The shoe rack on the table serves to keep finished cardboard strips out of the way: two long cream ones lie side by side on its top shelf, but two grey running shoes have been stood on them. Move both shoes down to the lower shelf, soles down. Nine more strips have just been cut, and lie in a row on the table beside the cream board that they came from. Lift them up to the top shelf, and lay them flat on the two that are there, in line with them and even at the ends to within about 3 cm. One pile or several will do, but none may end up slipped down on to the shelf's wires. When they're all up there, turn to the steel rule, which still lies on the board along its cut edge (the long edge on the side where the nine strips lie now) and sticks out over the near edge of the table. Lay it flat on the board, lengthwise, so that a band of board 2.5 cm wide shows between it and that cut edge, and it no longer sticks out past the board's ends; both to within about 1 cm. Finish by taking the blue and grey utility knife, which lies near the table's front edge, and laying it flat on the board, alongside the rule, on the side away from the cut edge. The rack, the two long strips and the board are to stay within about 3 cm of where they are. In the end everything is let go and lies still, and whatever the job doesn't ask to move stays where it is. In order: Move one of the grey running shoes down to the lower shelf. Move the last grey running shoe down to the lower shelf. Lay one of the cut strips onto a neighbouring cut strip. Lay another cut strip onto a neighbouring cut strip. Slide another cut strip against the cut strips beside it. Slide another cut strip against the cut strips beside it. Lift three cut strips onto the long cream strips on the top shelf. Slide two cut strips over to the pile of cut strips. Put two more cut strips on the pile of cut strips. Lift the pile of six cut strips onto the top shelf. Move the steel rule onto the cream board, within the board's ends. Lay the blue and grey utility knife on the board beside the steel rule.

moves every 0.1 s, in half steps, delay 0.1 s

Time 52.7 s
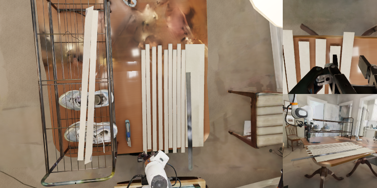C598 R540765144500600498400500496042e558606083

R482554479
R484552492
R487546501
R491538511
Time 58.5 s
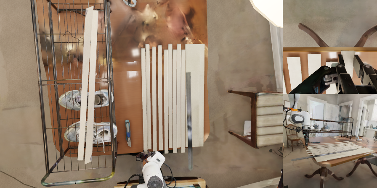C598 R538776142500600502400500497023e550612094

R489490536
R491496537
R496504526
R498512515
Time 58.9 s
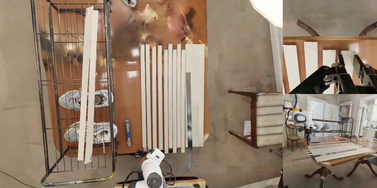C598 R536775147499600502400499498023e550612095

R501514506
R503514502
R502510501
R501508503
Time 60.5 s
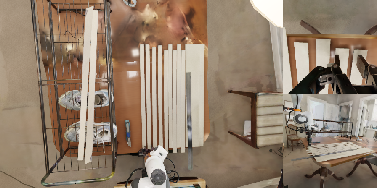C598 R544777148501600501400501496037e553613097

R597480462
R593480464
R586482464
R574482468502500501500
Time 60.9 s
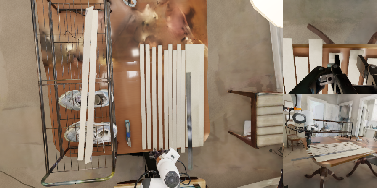C598 R559776143501600499400501497037e559611096

R560482472
R548484476
R539484479
R527486484
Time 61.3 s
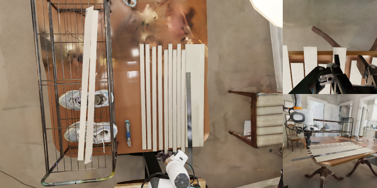C598 R569776140501600499400500497037e564610095

R513494487
R502500489
R498502492
R498508492
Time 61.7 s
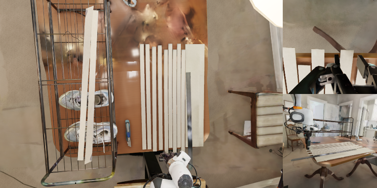C598 R572776139500600499400500497037e566610095

R500512493
R503514492
R501512494
R501510494
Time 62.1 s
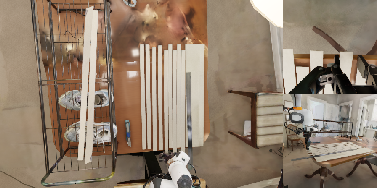C598 R572777139500600499400500496037e567611096

R502506497
R501504498
R501504498
hold
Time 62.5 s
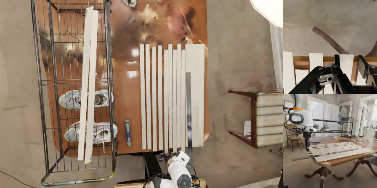C598 R572778138500600499400500496037e567612098

hold
hold
hold
hold
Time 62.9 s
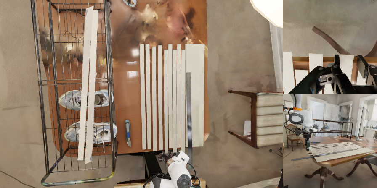C598 R572778139500600500400500496037e567612098

hold
hold
hold
R501500498500500500463
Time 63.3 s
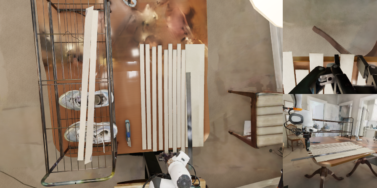C598 R572778139500600500400500497037e567612098

R501500498500500500463
R501500498500500500466
R501500498500500500476
R501492498500500500476
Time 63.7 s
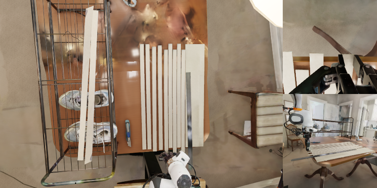C598 R572778139500600500400500497023e567612098

R501486498500500500476
R501474498
R501464498503502499490
R490466505
R475470510
R464478515
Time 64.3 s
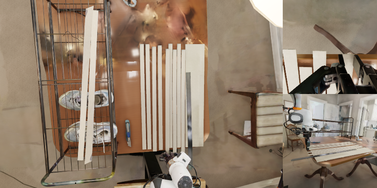C598 R572776140501600502400501497023e566611096

R461484518
R460488522
R462490526496504502490
R463492529496506502490
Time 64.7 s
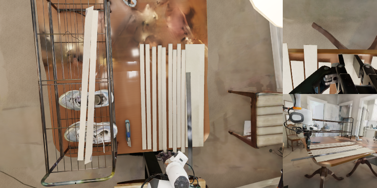C598 R568775141501600503400501496023e564610095

R463494529497506501490
R470500521497506501490
R480508513
R489512507
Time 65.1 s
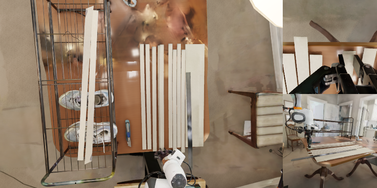C598 R564775145500600503400500497023e563610095

R491514506
R491512506
R492510509
R494508510
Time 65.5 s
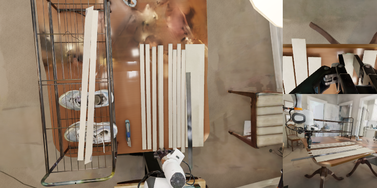C598 R563776144500600501400500497023e562611097

R494506510
R495504511500504500514
R495502511500504500513
R495500511500504500513
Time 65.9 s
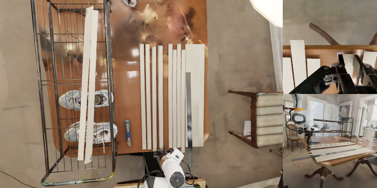C598 R563777144500600501400500497026e562612098

R495498511500504500507
R508486505
R521474497
R550476484
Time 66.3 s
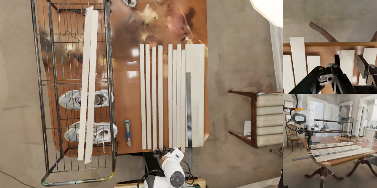C598 R564777145500600502400500499037e562612098

R573478475497498501500
R578480466497494501500
R583484462496494502500
R574484464496492502500
